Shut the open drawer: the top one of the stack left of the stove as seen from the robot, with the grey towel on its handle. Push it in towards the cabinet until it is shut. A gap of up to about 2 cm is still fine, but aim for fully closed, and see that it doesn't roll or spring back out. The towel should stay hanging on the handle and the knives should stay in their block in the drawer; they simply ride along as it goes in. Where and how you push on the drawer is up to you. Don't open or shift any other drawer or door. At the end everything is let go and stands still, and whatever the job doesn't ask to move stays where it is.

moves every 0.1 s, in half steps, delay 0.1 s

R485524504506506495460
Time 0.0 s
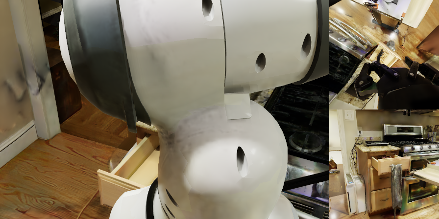C532 R496612442504600498401504485088e505528325

R470548507512514493460
R456572510517520489460
R451586510520522486460
R452588508521522485460
R470566507515516487460
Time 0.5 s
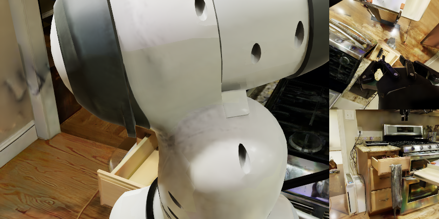C532 R488623444509599505401509496049e504527326

R474564509515516487460
R475566513518518487460
R470576517521522485469
R477564514515518487478
R476568512515518487487
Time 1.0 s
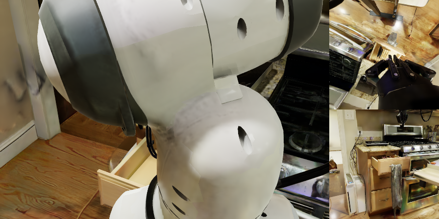C532 R480636445517598513402516507004e500527329

R474570516517518489500
R470578520520520486500
R476564515515516490500
R473570515515516490500
R471572519515518490500
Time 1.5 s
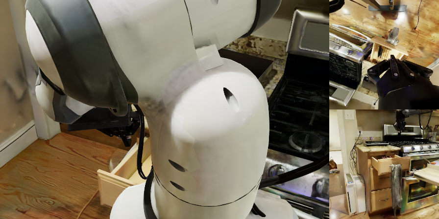C532 R475648446526595520404522519000e496527338

R467582520519520489500
R469568516515516493500
R461570519515518496500
R461572525515518496500
R455582527516520494500
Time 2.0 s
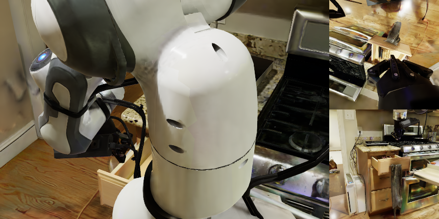C532 R470661447536589528409527531000e495527353

R461568522510518497500
R457574523509520498500
R459580526510522497500
R456590526515524493500
R463578518512520495500
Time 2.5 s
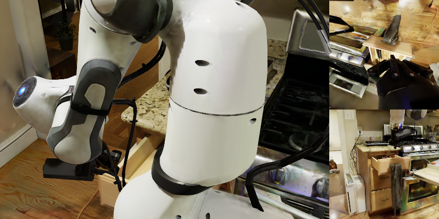C532 R465673450543584532414528543000e501532378

R464584517512520493500
R468586521515520490500
R468592527518520487500
R472576523515516490500
R474580525514518488500
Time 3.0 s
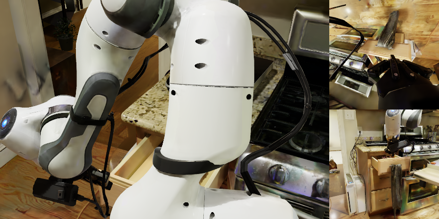C532 R459688451551579533421528555000e499545398

R476582528517520489500
R477590532520520486500
R481574527517516489500
R483580530514514488500
R487582537515514490500
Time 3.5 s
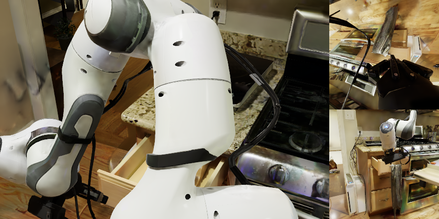C532 R456702452559574533429528565000e490560410

R489576540515514490500
R498572551515512490500
R506566560512512490500
R515546568511508491500
R523528572508506494500
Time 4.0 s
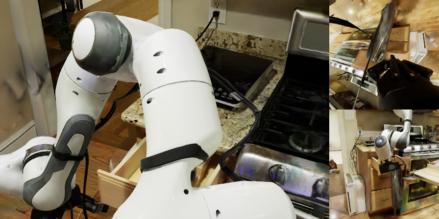C532 R456715459564569533435526571000e484573415

R527512573506502495500
R529500572
R533496580
R537496589
R535496583
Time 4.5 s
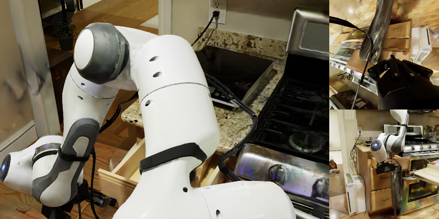C532 R461717469566567533438526574000e484577418

R542498598
R547498607
R548498608
R551498614
R552498616
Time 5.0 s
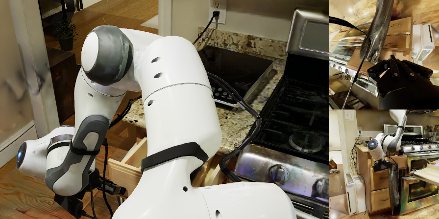C532 R468717482566567532438526574000e487579419

R549498612
R549498612
R551498614
R548498608
R550498610
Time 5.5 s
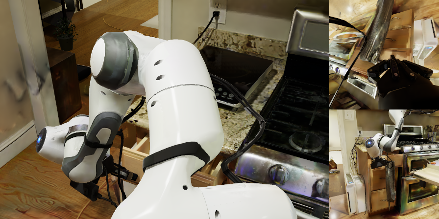C532 R476717498566568532438526574000e491583422

R549498612
R550498610
R545498603
R540498592
R533498580
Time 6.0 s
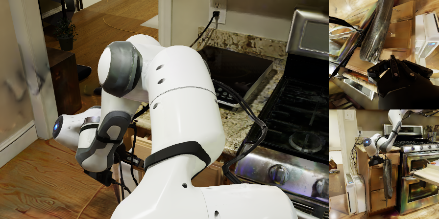C532 R483717512566568532438526574000e493588424

R528498568
R522498557
R518498550
R516498544
R515498543
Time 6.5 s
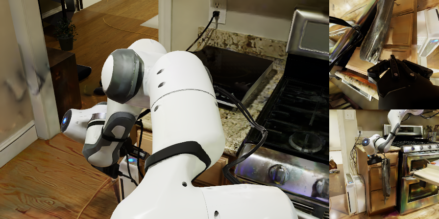C532 R487717519567567532438526574000e494592425

R515498543
R515498543
R512498539
R510498534
R507498528
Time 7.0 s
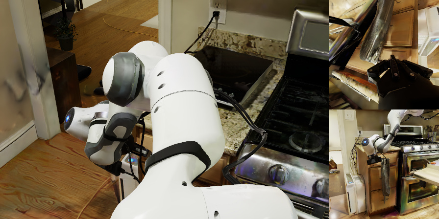C532 R488717521567567533438526574000e494594425

R507496528
R507496528
R507496528
R507496528
R507496528
R507496528
R493490504
R478482480
R452452452500496500540
R430422425500496500540
R420386410502498499540
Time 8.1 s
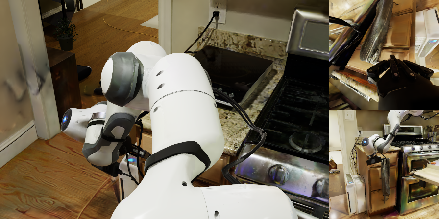C532 R482716519565568534436525573011e493590424

R424360402500500497540
R456382422502502496540
R479400434501502494540
R498420444499502496540
R508446457499504496540
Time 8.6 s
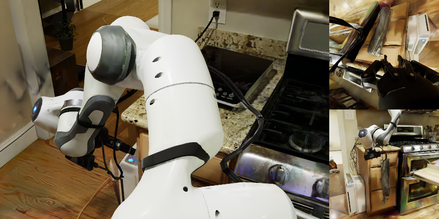C532 R469699509564568535435524572049e489578419

R512462467500504497535
R514474476500504497526
R513482478499504498517
R513482481499504498509
R513482481
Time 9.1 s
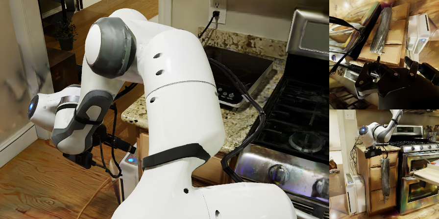C532 R469696506565567535435525572088e489573417

R511482485
R508486491
R505492493
R503498497
hold
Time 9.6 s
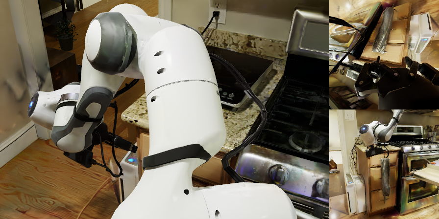C532 R470693504566567534436526573088e490571416

R498504501
R497504503
R495504504
R495504504
R495504504
R495504504
R495504504
R495504504
R495504504
R497504503
R498504504
R498504504
R498504504
R498504504
hold
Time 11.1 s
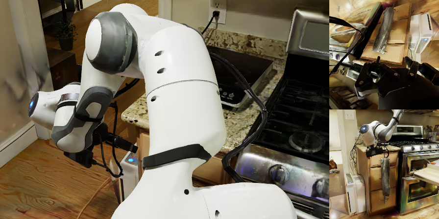C532 R470694504566567534436526573088e490571416

hold
hold
hold
hold
hold
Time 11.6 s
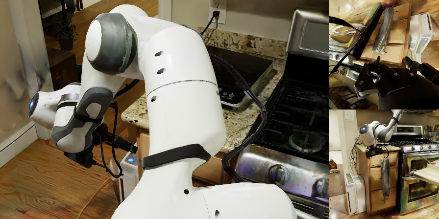C532 R470694504566567534437525573088e490571417

hold
hold
hold
hold
hold
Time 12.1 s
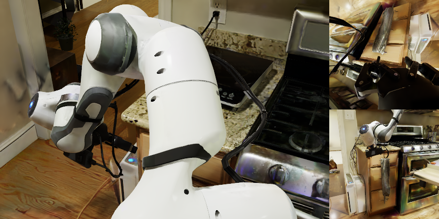C532 R470694504566567534437525573088e490571417

hold
hold
hold
hold
hold
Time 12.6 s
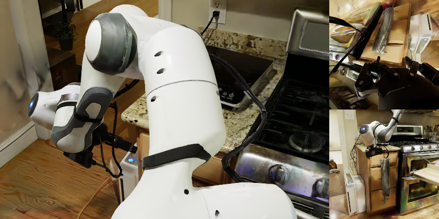C532 R470694504566567534437525573088e490571417

done
